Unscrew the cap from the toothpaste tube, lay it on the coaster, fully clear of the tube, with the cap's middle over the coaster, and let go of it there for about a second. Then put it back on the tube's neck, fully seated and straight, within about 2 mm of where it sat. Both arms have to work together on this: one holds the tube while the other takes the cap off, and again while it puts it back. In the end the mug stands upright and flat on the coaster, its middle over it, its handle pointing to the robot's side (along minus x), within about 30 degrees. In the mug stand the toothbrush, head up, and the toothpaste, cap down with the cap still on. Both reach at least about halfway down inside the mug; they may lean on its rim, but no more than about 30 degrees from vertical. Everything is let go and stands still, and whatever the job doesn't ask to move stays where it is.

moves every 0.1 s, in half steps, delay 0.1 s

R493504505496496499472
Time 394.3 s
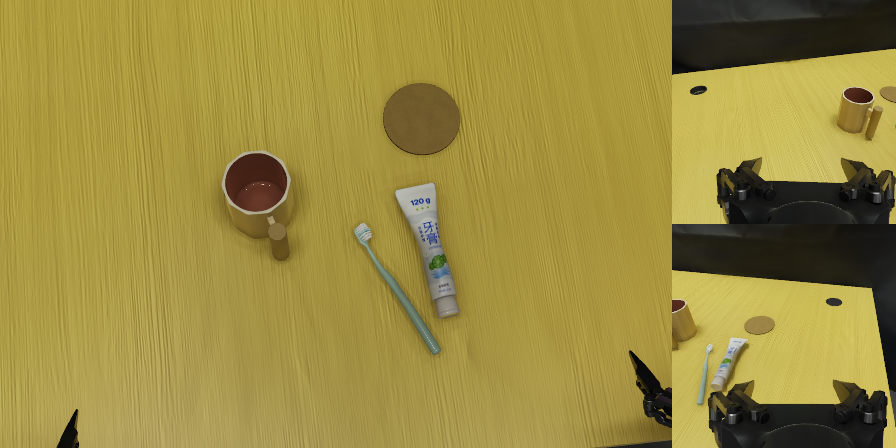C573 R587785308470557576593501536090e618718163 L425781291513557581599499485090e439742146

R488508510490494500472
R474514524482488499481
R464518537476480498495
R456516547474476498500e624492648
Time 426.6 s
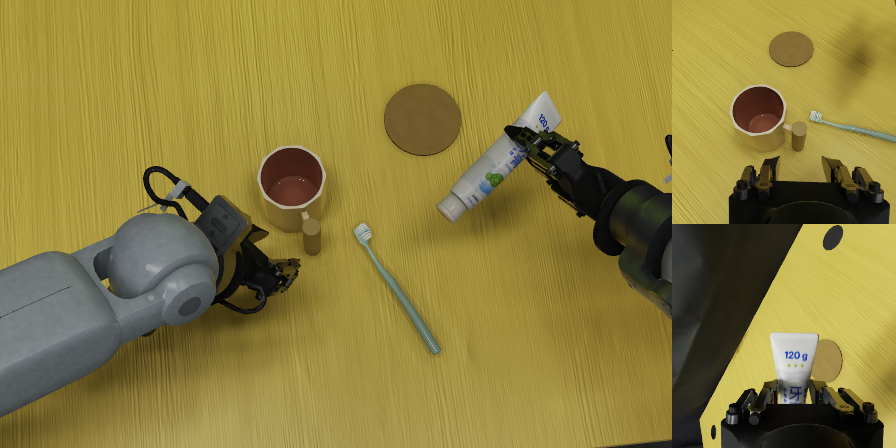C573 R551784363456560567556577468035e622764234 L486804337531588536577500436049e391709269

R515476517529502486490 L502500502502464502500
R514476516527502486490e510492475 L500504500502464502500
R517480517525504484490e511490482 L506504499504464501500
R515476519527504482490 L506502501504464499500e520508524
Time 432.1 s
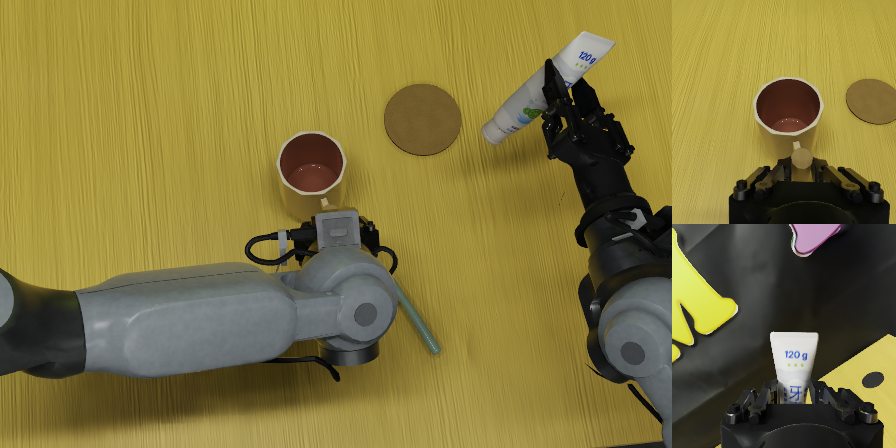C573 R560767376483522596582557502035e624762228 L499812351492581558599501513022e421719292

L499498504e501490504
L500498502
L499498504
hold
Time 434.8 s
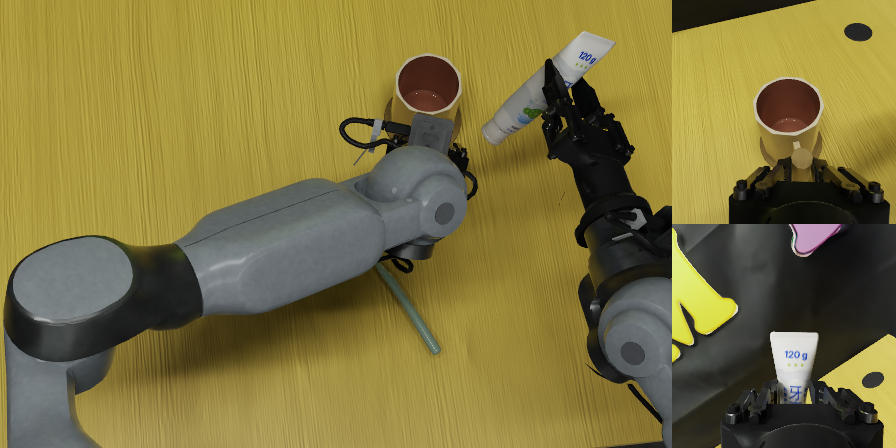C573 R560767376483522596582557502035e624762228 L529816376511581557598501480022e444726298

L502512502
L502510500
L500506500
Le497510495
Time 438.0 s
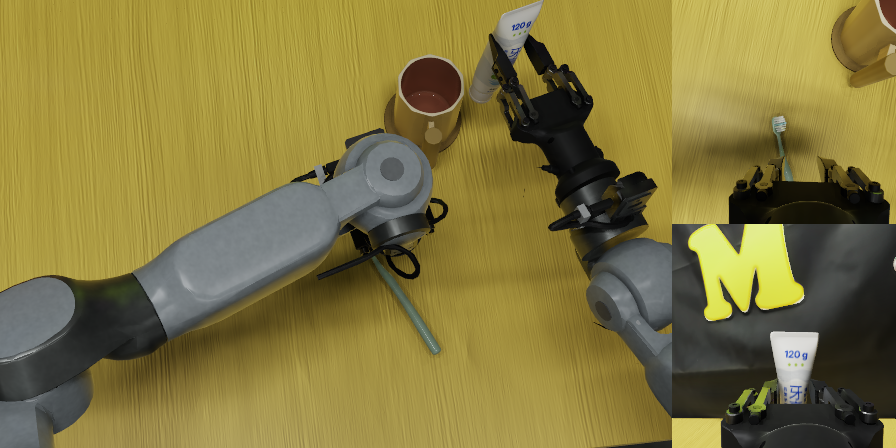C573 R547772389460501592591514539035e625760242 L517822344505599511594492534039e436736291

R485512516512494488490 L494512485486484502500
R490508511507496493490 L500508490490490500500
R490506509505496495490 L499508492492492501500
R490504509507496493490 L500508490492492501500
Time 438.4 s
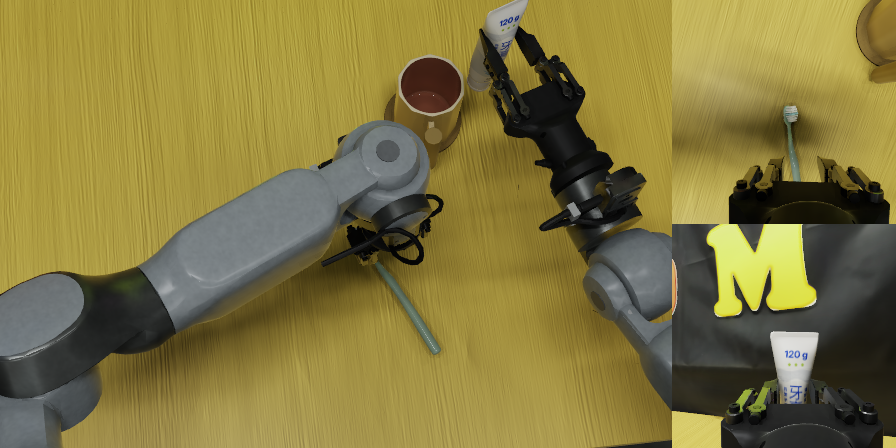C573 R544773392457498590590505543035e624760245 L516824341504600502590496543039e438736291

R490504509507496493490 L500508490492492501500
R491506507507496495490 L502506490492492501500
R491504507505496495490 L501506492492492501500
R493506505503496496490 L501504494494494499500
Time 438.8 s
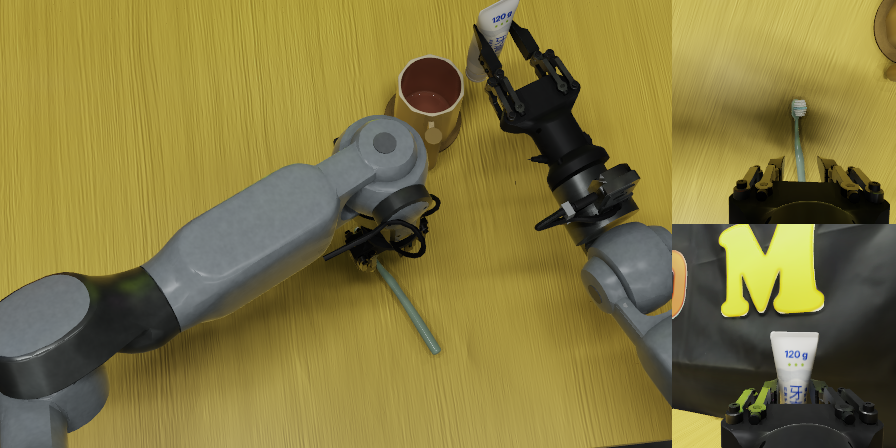C573 R543774393454495589589499546035e623761247 L515826339503600496588499548039e439737291

R495504505503498496490 L501504496496496499500
R497504504
hold
hold
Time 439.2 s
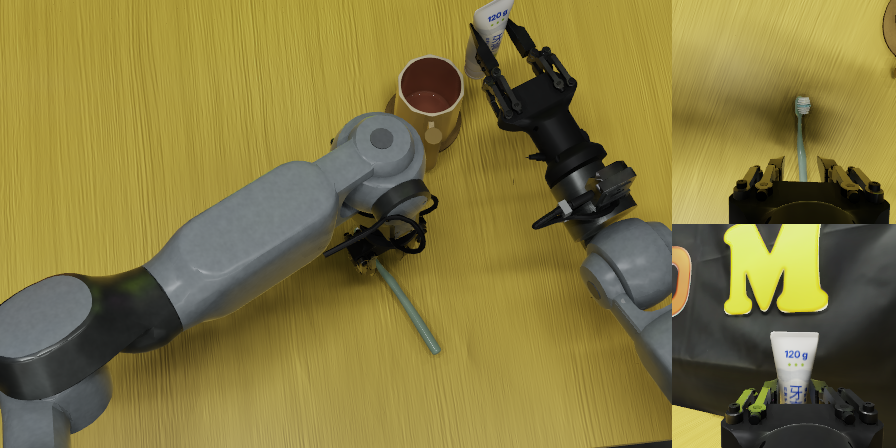C573 R542774394453495588588496547035e622761248 L515826338503600494587500549039e439738291

hold
hold
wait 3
R490500500
R480502501
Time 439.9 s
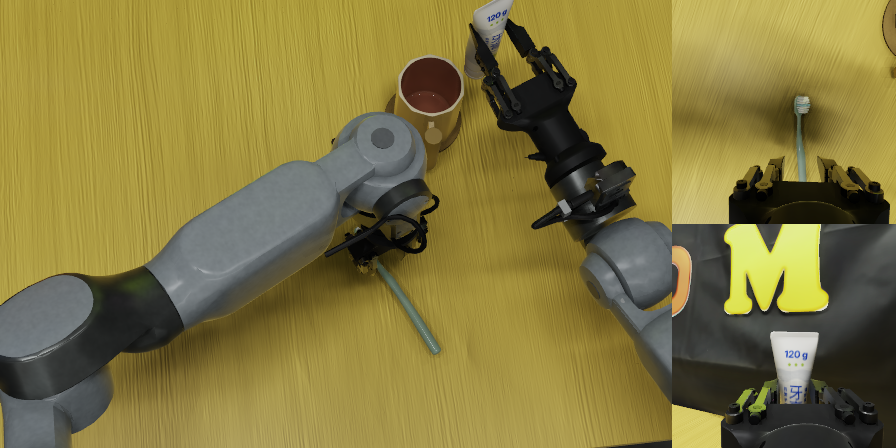C573 R541774394453495588588496547035e621762249 L515826338503600494587500550039e440738291

R456510499
R439516498500500502490
R446530497
R465542500 L498502500
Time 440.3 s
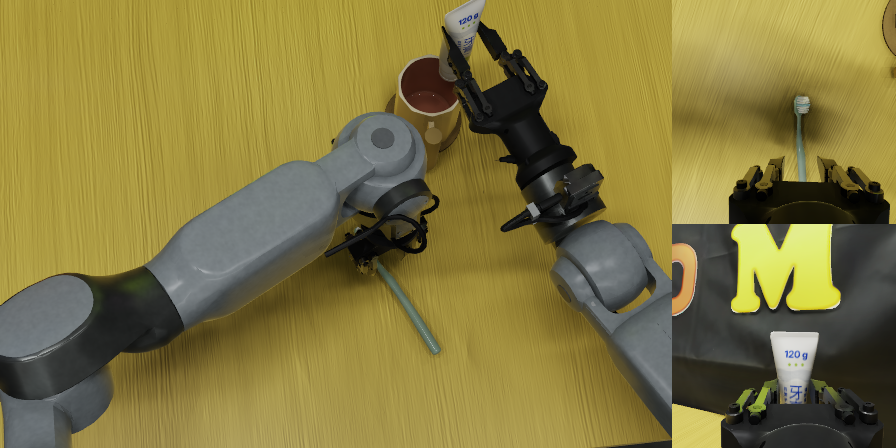C573 R533777394453494588588496547035e617764250 L515826338503600494587500550039e440738291

R488560502 L500512498
R496572501 L502522498
R500556500e490504511 L502520498
R500554500e490502513 L501522496
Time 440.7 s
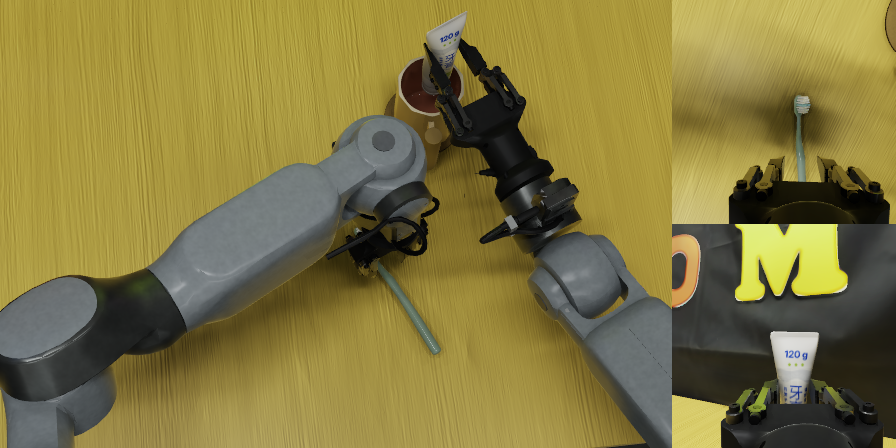C573 R530788394453494588588497547035e612768251 L516828338503600494587500550039e440739291

R500560502 L502528498
R502560500 L503526496
R498552498 L501524496e508518491
R498546500 L500524498e508518489
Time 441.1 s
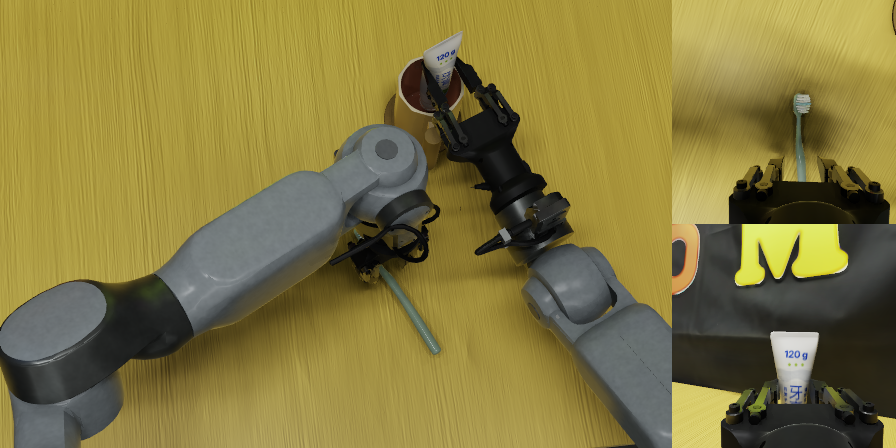C573 R530799394453494588588497547035e609769253 L516833337503600494587500550039e442741290

R498538502 L503520496
R498522500 L502512500
R500504502502500500520 L500504502500500500461
R500504500502500500520 L500502500500500500461
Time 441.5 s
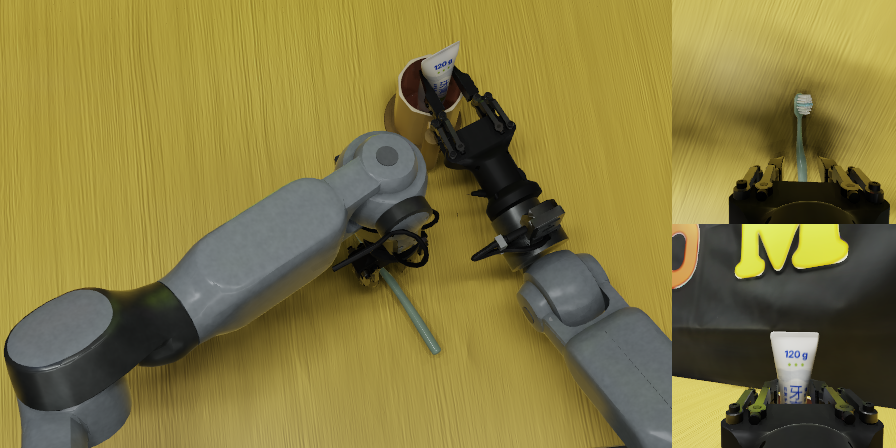C573 R530804394453494588588497547035e606771253 L516836337503600493587501550032e443743289

R500504500500500500517 L502500500500500500474
R500506498498500500505 L502500500500500500490
R500506498 L500500500500500500490
R500506498 L498500500500500500490
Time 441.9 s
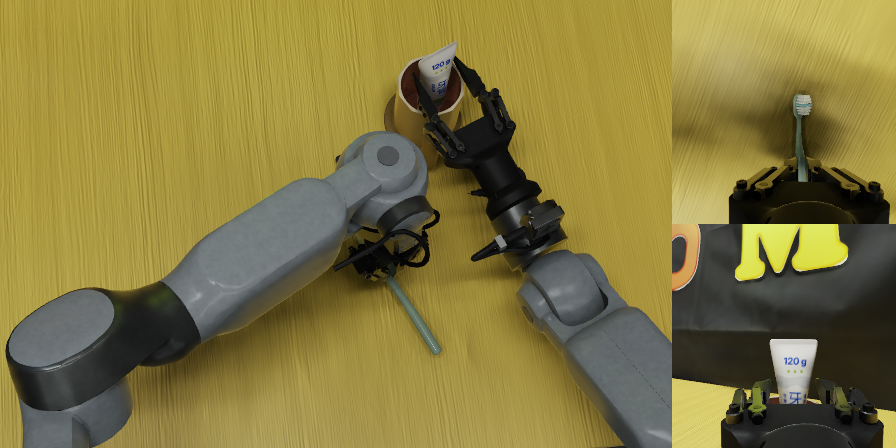C573 R530804394453493588588496547053e605771253 L516836337503600493587501550011e443743289

R500504500
R506498489 L500488500
R511490480 L500474500
R522476465500500500536 L499450508507502497490
R532466455500500500536 L498436514511504496490
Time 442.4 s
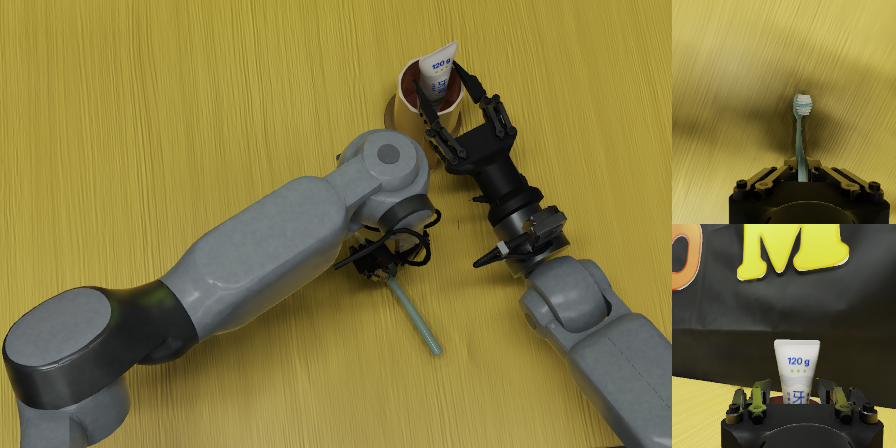C573 R531803391453494588588497547058e608770251 L516833337503600494587500550011e442742289

R531472462500500500525 L498444524519512493490
R524480476500500500508 L501456531528516488490
R518484489 L497464530532516489490
R517488495 L495468528534518489490
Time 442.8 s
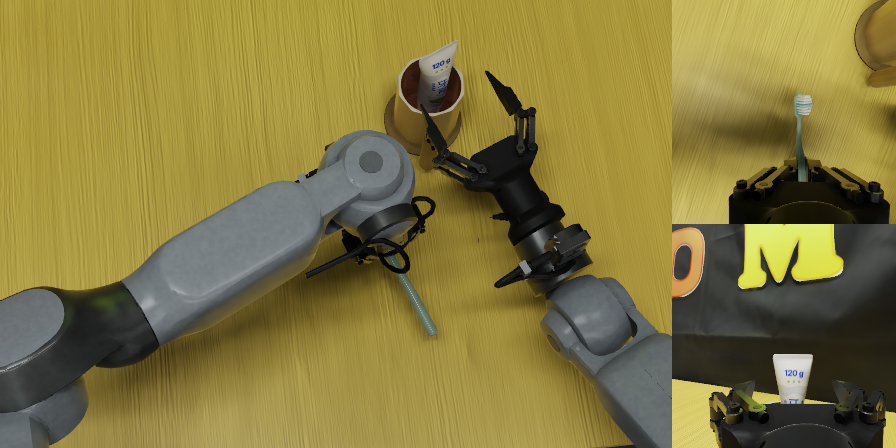C573 R535798385453494588588497547089e615767246 L516823343509599509590488542011e433739288

R517490497 L500468526534518491490
R515490496 L498470526534518493490
R513488496 L502468527534518493490
R515488496 L497470528534516493490
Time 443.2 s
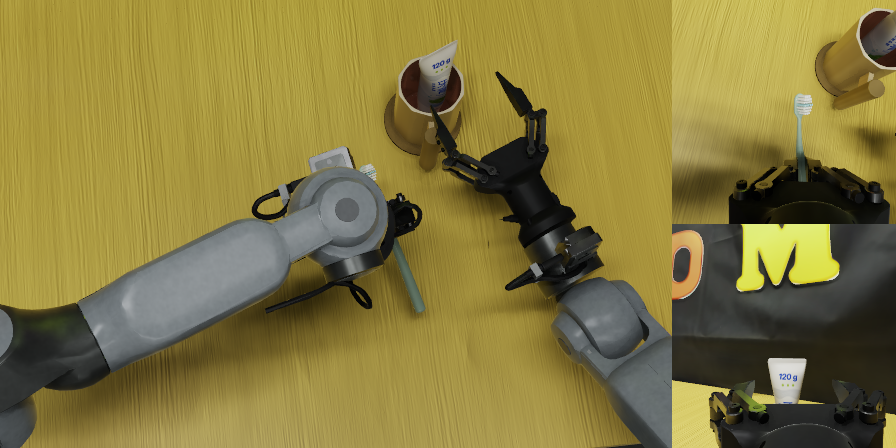C573 R538796384453494588588497547089e618765244 L515816351519592535593472523011e421737283

R515488496 L497470528536516494490
R515490496 L496470526535516496490
R513490496 L496472524535514498490
R515490496e506498487 L498472526535512498490
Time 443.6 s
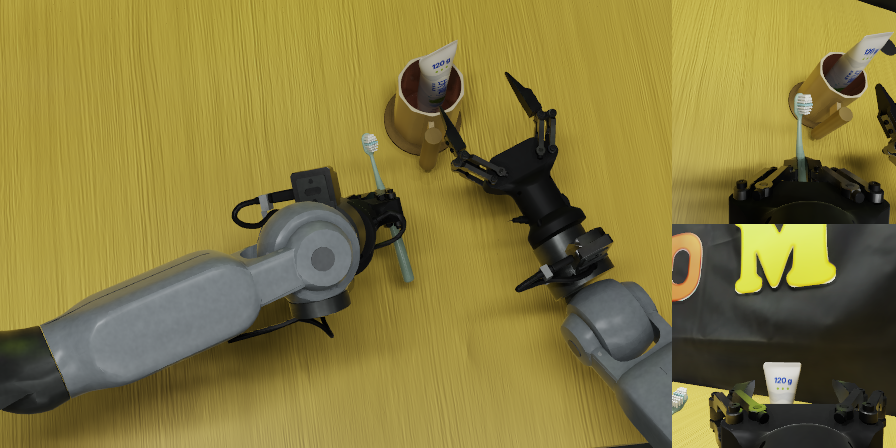C573 R540795383453494588588497547089e620764243 L514809357526580554594465507011e414736280

R515488496e504498487 L501474520535514500490
R515488496 L501472520535514500490e480512474
R511488494 L506468515535514500490e482514475
R513490496 L508466513535512500490
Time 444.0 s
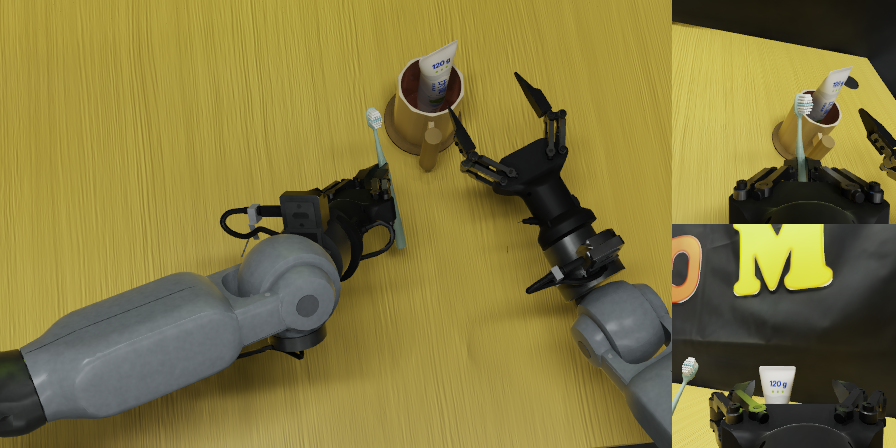C573 R543793382453494588588497547089e621763241 L514803363532563571593466488011e410736276

R515490496 L510462514534512502490
R515488496 L508466511534512504490
R513488496 L508464513536510504490
R513490496 L508466513536508504490e498516488
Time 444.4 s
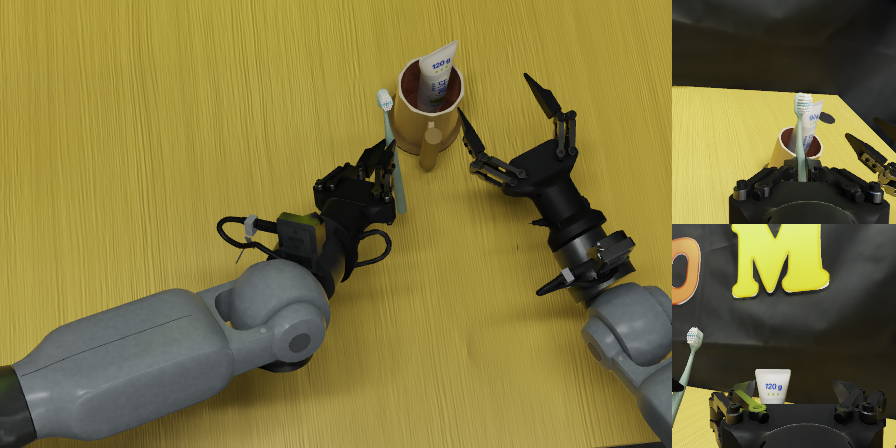C573 R545791381453494588588497547089e623761240 L516793367538542582592473471011e408737273

R513490496 L508468513534508504490e502520486
R515488496 L506468515534506504490
R513488496 L505466517534504504490
R511490496 L508476511530504503490
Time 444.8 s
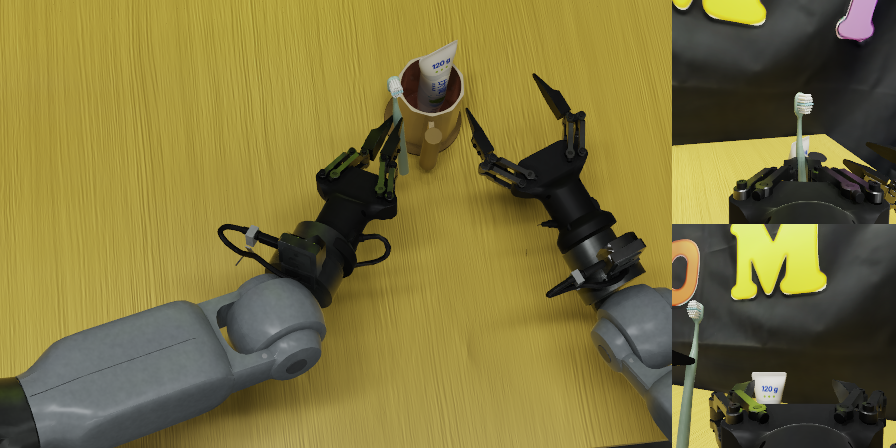C573 R548790380453494588588497547089e625760239 L518785371542520589591485461011e408739272

R509490495 L507484509522502504490
R509490497 L502488511518500503490
R506492499 L505486507516502503490
R506492499 L503492505512500502490
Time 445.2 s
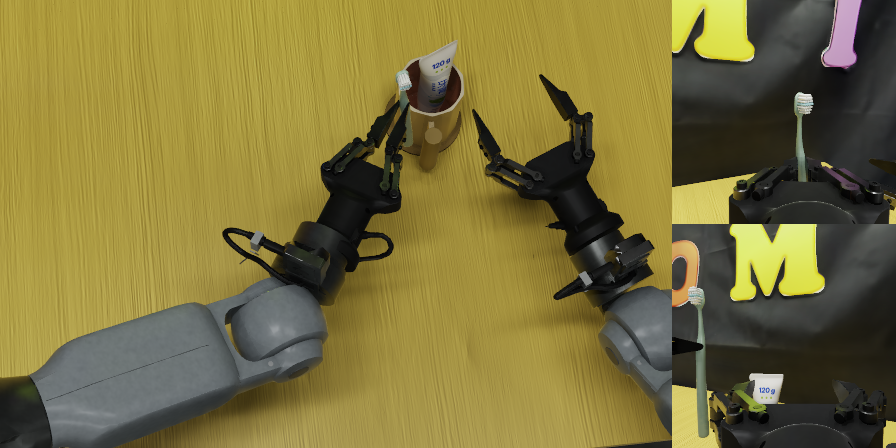C573 R549789379453494588588497547089e627759238 L520780373543505590590493457011e410741272

R504492499 L501492506510500502490e507514495
R504492499e495506491 L503492505510500502490e507514493
R504494501e493506491 L501494504508500501490
R504496501 L503492505508500499490
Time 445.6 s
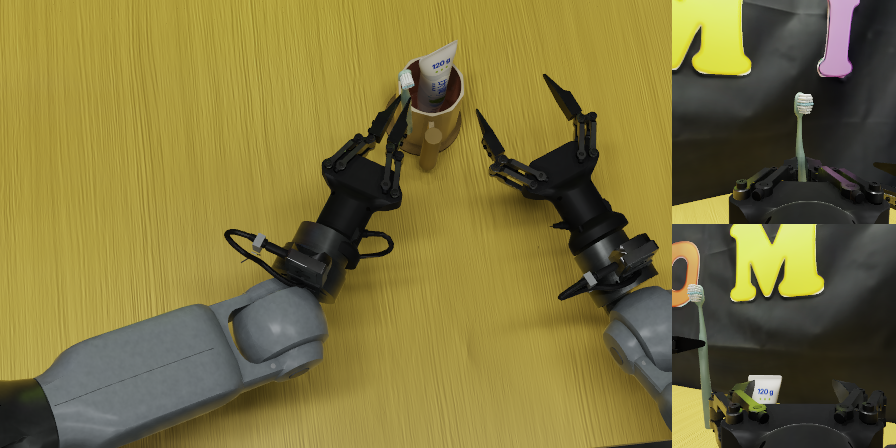C573 R550788379453494588588497547089e627759237 L520778374543499590590498457011e411743272

R502496498 L503490505510500500490
R502496498 L502496502
R502496500
R502496502
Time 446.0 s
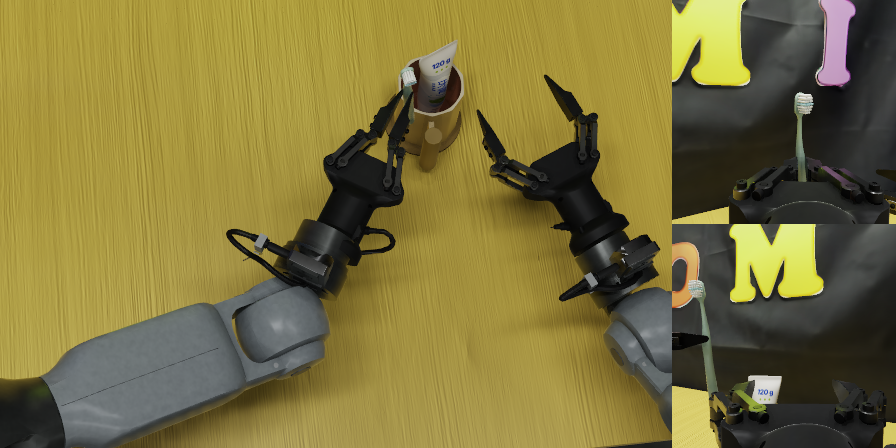C573 R550788379453494588588497547089e627759237 L520776374543495590590500457011e413744272

R502496502
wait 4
L505500509
L507502517
L516504535
L520502550
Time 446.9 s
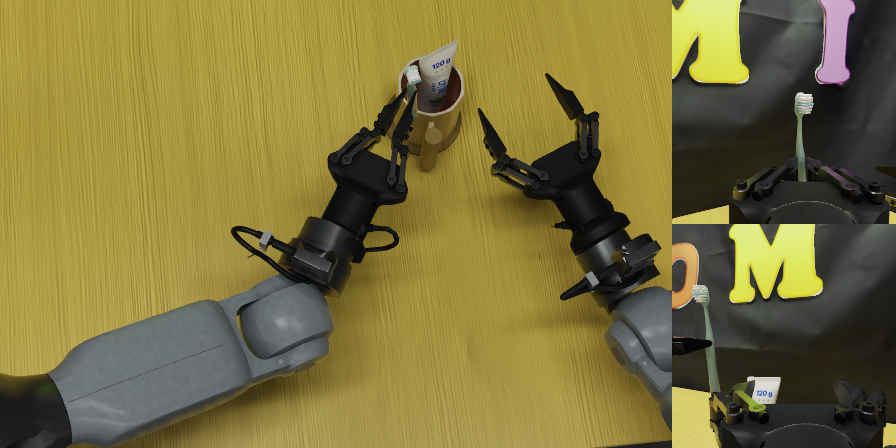C573 R550788379453494588588497547089e627759237 L522778376544495590590500456011e415744273

L517510543
L509522532
L501544518
L498556510e523536484
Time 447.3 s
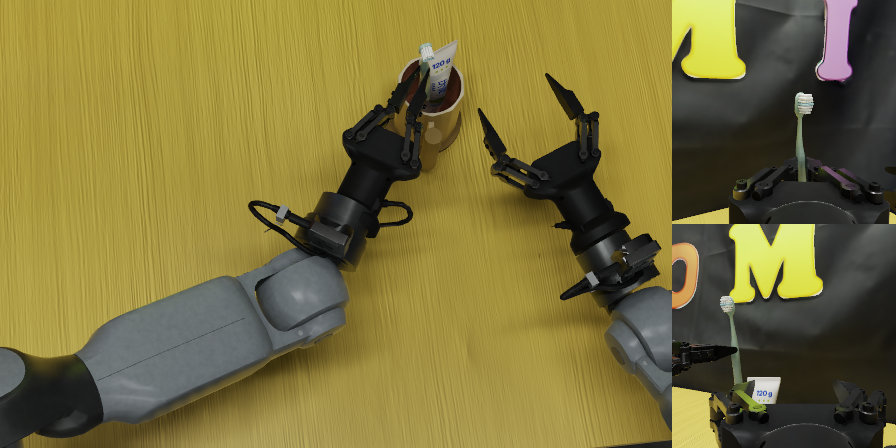C573 R550788379453494588588497547089e627759237 L525781384543494590590500456010e421747276

L497570506e526544476
L497574508
L497550508
L495548507
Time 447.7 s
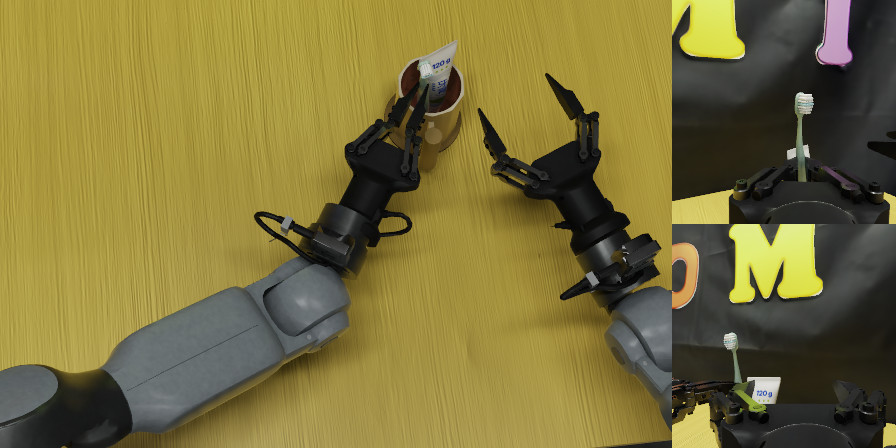C573 R550788379453494588588497547089e627759237 L526794384543494590590500456010e427754273

L499558506e532536477
L500560502e531540473
L493546505
L495518507
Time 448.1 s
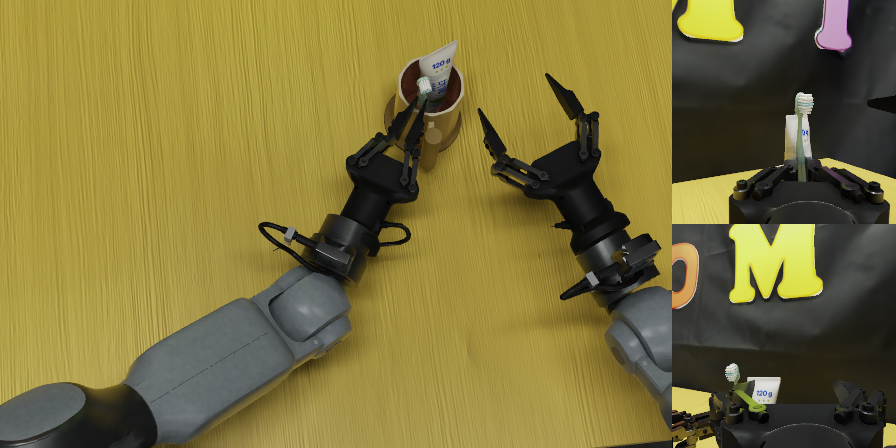C573 R550788379453494588588497547089e627759237 L526804385544495590590500456010e433759270

L497508504
L498502502500502500520
L500500502500502500520e502508490
L497500504500500500517e502508490
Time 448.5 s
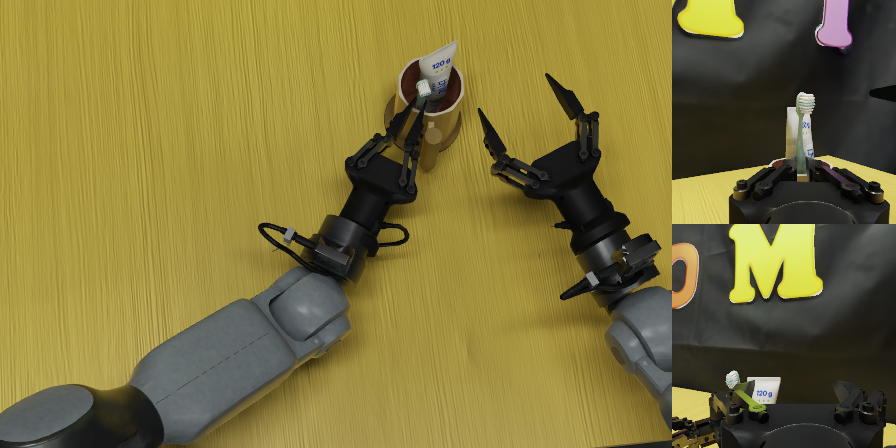C573 R550788379453494588588497547089e627759237 L526806385544494589590500456019e434760270

L495502503500498500505
hold
hold
hold
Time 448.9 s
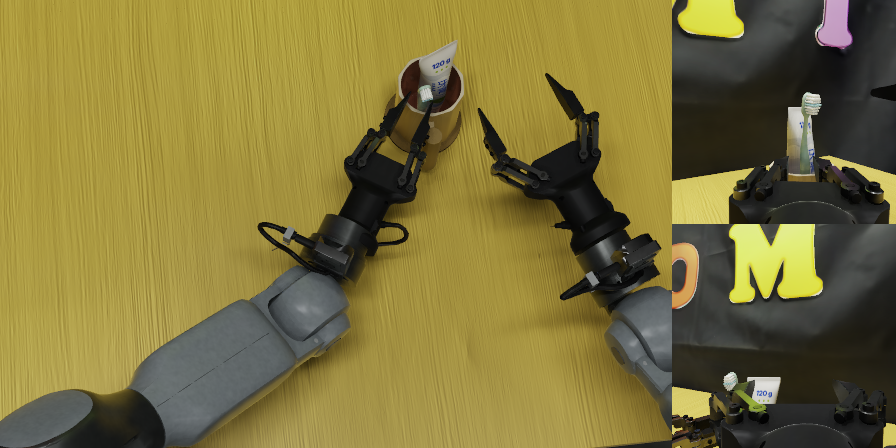C573 R550788379453494588588497547089e627759237 L526806385544494590590501456029e434761268

L493496491
L489494482
L478486460500500500540
L473478443498502500540
L484482451498502500540e455508456
